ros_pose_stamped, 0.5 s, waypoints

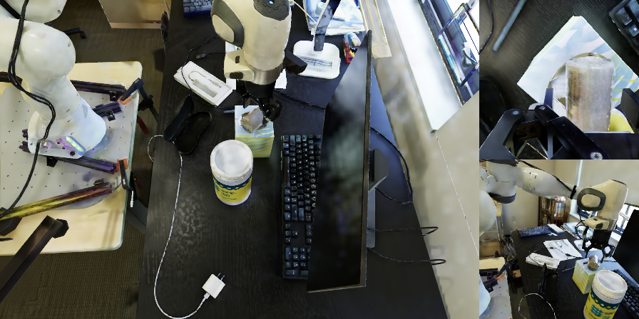R 524 -33 169, -3 1 -100, 66 -75 -3, 71. Camera 442 -538 880, 3 45 -89, 100 -7 0
pose: {position: {x: 0.5241, y: -0.0329, z: 0.1695}, orientation: {x: -0.936, y: -0.351, z: 0.014, w: 0.009}}
gripper: {position: 0.0713}

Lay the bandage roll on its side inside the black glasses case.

pose: {position: {x: 0.5243, y: -0.0382, z: 0.1544}, orientation: {x: -0.934, y: -0.357, z: 0.001, w: -0.001}}
gripper: {position: 0.0715}
